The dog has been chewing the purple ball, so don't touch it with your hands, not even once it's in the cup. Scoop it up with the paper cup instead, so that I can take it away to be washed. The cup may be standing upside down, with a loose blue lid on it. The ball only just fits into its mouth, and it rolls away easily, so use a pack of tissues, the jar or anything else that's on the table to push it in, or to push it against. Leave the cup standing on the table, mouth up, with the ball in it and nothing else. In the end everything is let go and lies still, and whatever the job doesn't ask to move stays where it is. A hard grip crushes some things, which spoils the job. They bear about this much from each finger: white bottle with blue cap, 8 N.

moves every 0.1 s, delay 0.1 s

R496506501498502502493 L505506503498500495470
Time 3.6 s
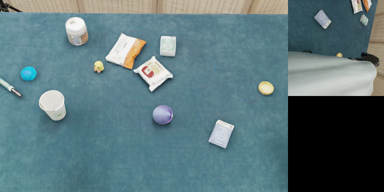C560 R598657329462577551478439576102e618599252 L394658336528581552515443580104e381593258

R492512503495504503493 L510512506496500490470
R481526506490509507500 L519524512492499482487
R474536508486513510500 L525531517489499476500
R468543509484514513500 L528535518488499474500
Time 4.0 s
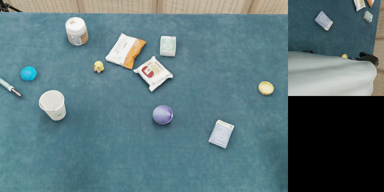C560 R594664331463580547488446583097e617602253 L399665339543578546503448585074e382596261

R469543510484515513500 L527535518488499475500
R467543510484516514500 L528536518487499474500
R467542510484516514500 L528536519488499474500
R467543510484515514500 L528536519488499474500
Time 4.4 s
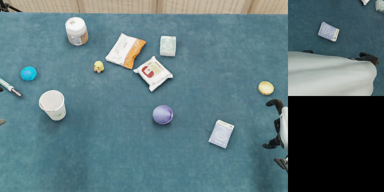C560 R582682334459583537515467593097e613615258 L411679346571562534484466593074e385604268

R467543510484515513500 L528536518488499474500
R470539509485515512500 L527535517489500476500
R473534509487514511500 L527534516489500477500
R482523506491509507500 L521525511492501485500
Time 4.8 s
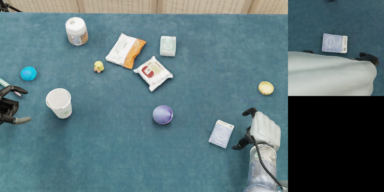C560 R570699338452583528539492592097e603629266 L421692354589535528474491596074e390615275

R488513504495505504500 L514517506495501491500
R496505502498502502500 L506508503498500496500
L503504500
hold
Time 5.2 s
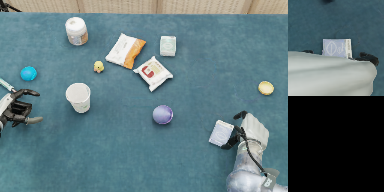C560 R566704339449582525545500590097e598633270 L426698356593526526473500596074e395621278

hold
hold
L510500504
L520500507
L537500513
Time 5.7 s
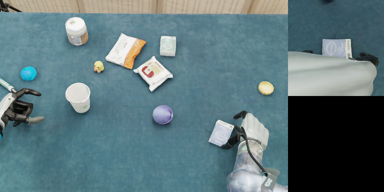C560 R566704339449582525545500590097e598633270 L428699357593527525474500596074e395621279

L546501516
L538499513
L523499509
L508500504
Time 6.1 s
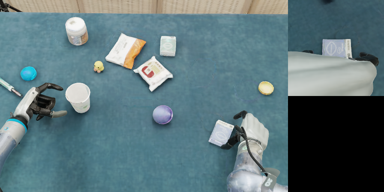C560 R566704339449582525545500590097e598633270 L443699362593526525474500597074e399623282

L505500501
hold
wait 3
R500504500 L505501501
R501508500 L509503503
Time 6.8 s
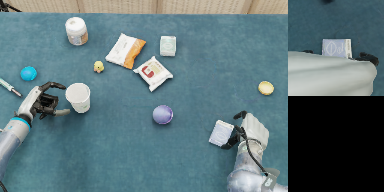C560 R566704339448582525545500589097e598633270 L445699363593526526474500596074e400624283

R500515499 L517504504499501499500
R499519499500500499500 L521505506
R498515499 L516504505
R498509499 L509503503
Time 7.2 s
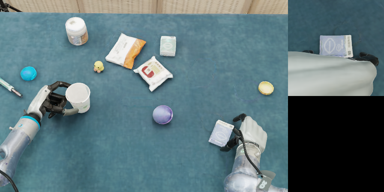C560 R567709339449582526546500589097e596635270 L451701364593526524475501597074e403626285

R498504500500499500495 L502501501500499500495
R499502499500499500495 L501500501500500500495
R499501499500500499491 L500499500500500500491
R500501500500500499491 L500500500500500500491
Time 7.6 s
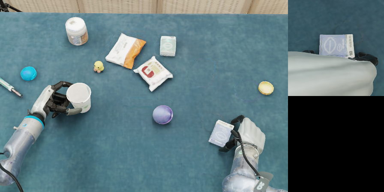C560 R566711339449582526545500589090e596636269 L453701365593526525474501597070e404627285

R500500500500500500491 L500500500500500500491
R499500500500499500491 L499499500500500500494
R500500500500500500491
R500500500500500500491
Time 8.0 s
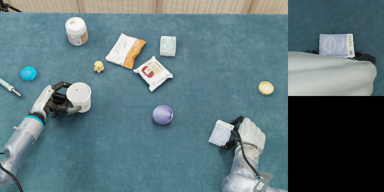C560 R566711339449582526545500589075e596636269 L453701365593526525474501597059e404627285

R500500500500500500491
R500500500500500500491
R500500500500500500491
R500500500500500500491
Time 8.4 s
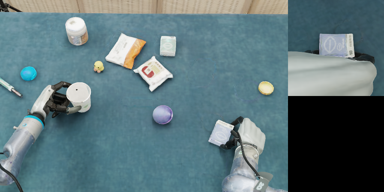C560 R566711339449582526545500589066e596636269 L453701365593526525474501597059e404626285

R500500500500500500495
R500500500500500500495
R500500500500500500495
R500500500500500500505
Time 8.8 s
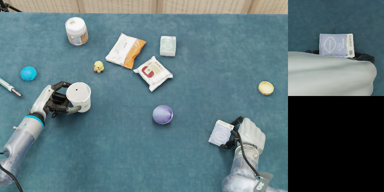C560 R566711339449582526545500589066e596636269 L453701365593526525474501597059e404626285

hold
hold
L500500500500500500507
L500500500500500500507
L500500500500500500496
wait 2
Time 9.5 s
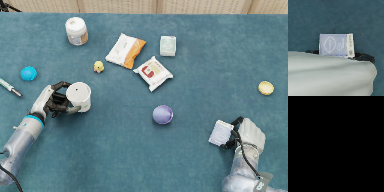C560 R566711339449582526545500589066e596636269 L453701365593526525474501597059e404626285

hold
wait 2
L500500500500500500508
L500500500500500500508
hold
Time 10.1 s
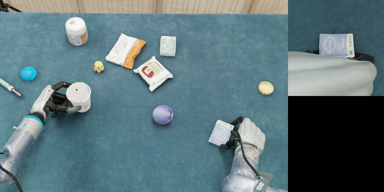C560 R566711339449582526545500589066e596636269 L453701365593526525474501597059e404626285

hold
L500500500500500500496
hold
hold
hold
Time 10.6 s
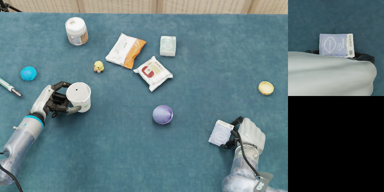C560 R566711339449582526545500589066e596636269 L453701365593526525474501597059e404626285

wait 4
L500500500500500500506
L500500500500500500506
hold
hold
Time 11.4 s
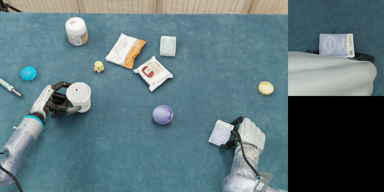C560 R566711339449582526545500589066e596636269 L453701365593526525474501597059e404626285

L500500500500500500495
L500500500500500500495
hold
hold
hold
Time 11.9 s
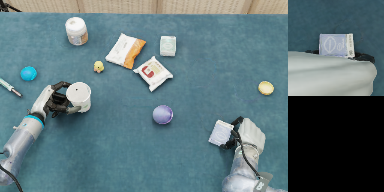C560 R566711339449582526545500589066e596636269 L453701365593526525474501597059e403626285

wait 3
L501496500500500501500
L502492500500500502500
L511488501502503509500
L519487502503507516500
L527488502503509520500
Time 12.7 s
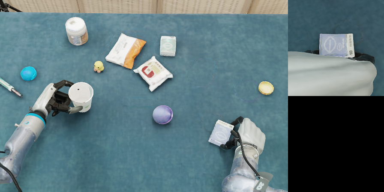C560 R566711339449582526545500589066e596636269 L456699364591537521479497598059e403623288

L528492502503509523500
L531494501502509523500
L530495501503510523500
L530497501503510524500
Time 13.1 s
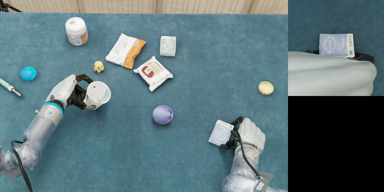C560 R566711339449582526545500589066e596636269 L467696364575566511496488599059e408617297

L530499500503510525500
R499497500 L533501499503510524500
R498493501 L532502499503510524500
R487491507501495502500 L532504499502510525500
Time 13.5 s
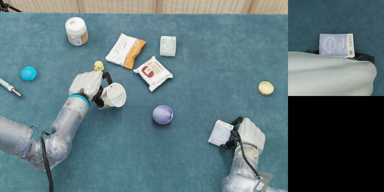C560 R566710339449582525545500589066e596635270 L479696364546588505517485597059e423612307

R478490513501492504500 L532504500503510525500
R464493518502488507500 L532506500503510524500
R456497521503485509500 L532507499503511524500
R458500520503485508500 L529508499503510522500
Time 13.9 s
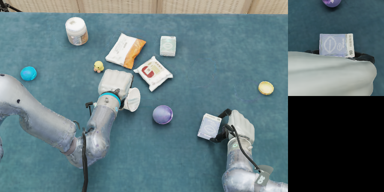C560 R555708344440577520533501594066e596634273 L491698365511599505537491592059e444611312

R463501518502487506500 L528510499502508521500
R475502512501491504500 L520509498501505515500
R485501507501495503500 L515506497500504507500
R494501503 L505503500500502503500
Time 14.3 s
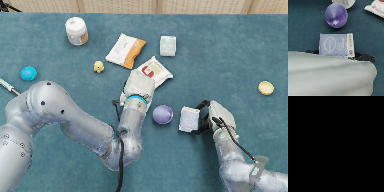C560 R543708350432572512518501598066e594632278 L500701364486599508548500588059e460612310

R497500501 L502501500
hold
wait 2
R496500501 L504502498501500501500
R493501502 L508503496502500502500
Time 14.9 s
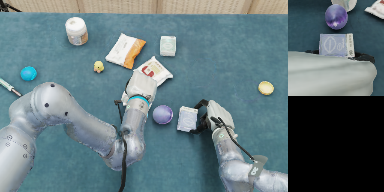C560 R542709351431571512517501598066e593633278 L501702364484598509549500587059e462613309

R488501502 L514503492502500503500
R487501503501500500500 L518503491501499503500
R490500502 L519502490
R495500502 L517501490
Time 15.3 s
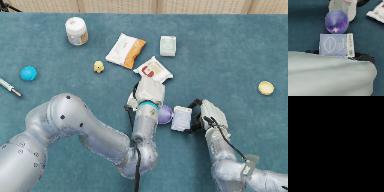C560 R537709351431571511517500599066e591634279 L507703361480597511549500587059e468616306

L515500491
L515500491
L513499493499500497500
L510497495498500494500
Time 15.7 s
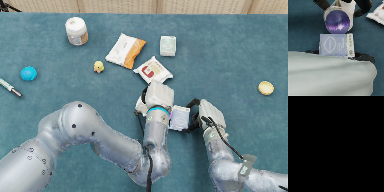C560 R536709352431571512517500599066e590635279 L513703358480598510549501587059e472616304

L502494500494500489500e485483515
L496491503492500484500e471477521
R503499499 L489490507491500484500
R505497499 L490492505490501484500
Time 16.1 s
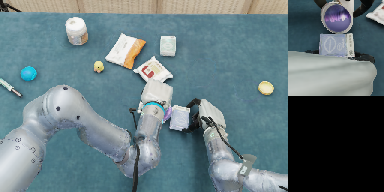C560 R536709352431571512517500599066e590635279 L513701357498600501548500588059e464611309

R519495495499502499500 L490491506491498481500
R531493490499505497500 L490492505492495478500
R547497483498511493500 L489493505493493476500
R553501476497516491500 L488494505494491475500
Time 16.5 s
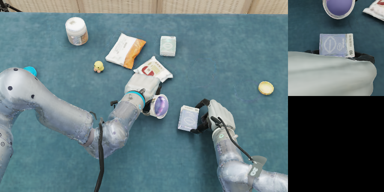C560 R544706349433573515522500598066e594633277 L510698359528595489544497590059e446609313

R552504475496517491500 L488496505494489474500
R547504477497515492500 L488498505494489474500
R529507484498510495500 L488500505494490474500
R515510491499505497500 L488502505494490474500
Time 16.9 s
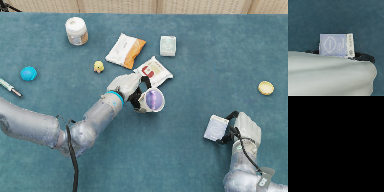C560 R564707341447581525542500591066e597634271 L505696361564576488526493596059e429617307

R503507496 L489504504493490475500
R501503498 L488505504494490475500
L489506503494490476500
L489509502495491478500
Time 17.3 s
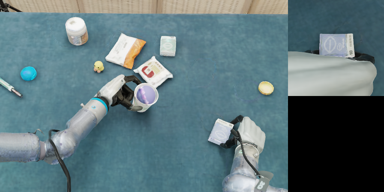C560 R566709339449582526545500590066e596635270 L501697364589545494508496600059e419629296

L493508502497494485500
L495509501498497492500
L499503501499498495500
hold
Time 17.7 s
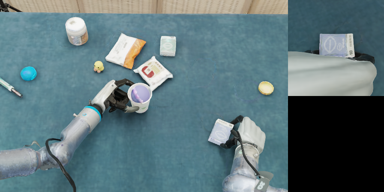C560 R566710339449582526544500590066e596635270 L498700364597525500499501600059e419637289

hold
hold
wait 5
R500501500499500500490 L500501500
R500502501 L501503499500500501500
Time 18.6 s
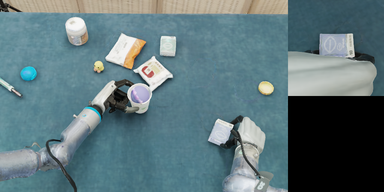C560 R566710339449582525544500590066e596635270 L498700364597525501499501600059e420637288

R500502501 L501503499
R500501501 L501503500500501501500
R499501501500501500537 L500502500500501501520
R500500501500501500537 L501501499500501501520
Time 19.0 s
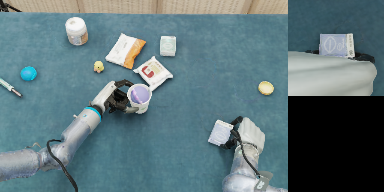C560 R566711339449582525545501590070e596635270 L498701365597526501499500600060e420637288

R500499501500500500521 L501501499499500500511
R501499501500500500505 L501501499499500500505
hold
hold
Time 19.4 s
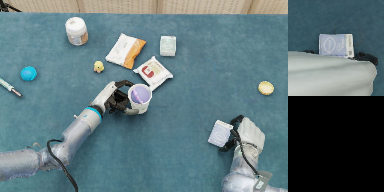C560 R566711339449582525545500589093e596635270 L498701364597526501499501600069e420637288

hold
R500496500 L495499500
R500492500 L490497500
R503480500 L480492500
R505471499 L474487499
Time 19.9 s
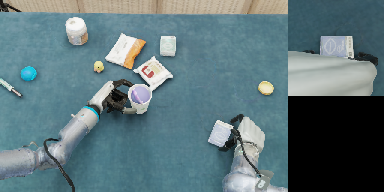C560 R566708339448582524544501590093e597634271 L495700364597526500500501600069e417635288

R509461498 L472473500
R512458496 L475461499
R512467497 L482464501
R509478497 L487475501
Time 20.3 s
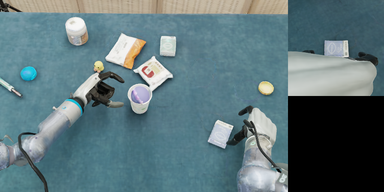C560 R568693338448582525544501590093e602627271 L486688364596527500500501600069e406627288

R504491497 L495488500
R503497499 L497496501
hold
hold
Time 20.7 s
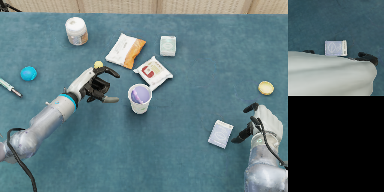C560 R569689338449582525544500590093e604625271 L484684364597526500500501600069e403623288

hold
hold
hold
hold
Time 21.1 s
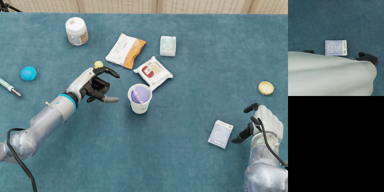C560 R570689337449582525545501590093e604625271 L484684364597526500500501600069e403623288

hold
hold
hold
hold
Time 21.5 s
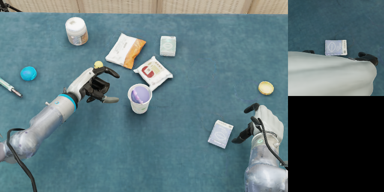C560 R570689337449582525545501589093e604625271 L484684364597526500499501600069e403623288

hold
hold
hold
hold
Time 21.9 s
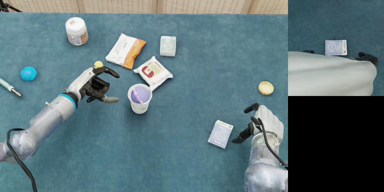C560 R570689337449582525545501589093e604625271 L484684364597526500499501600069e403623288

done
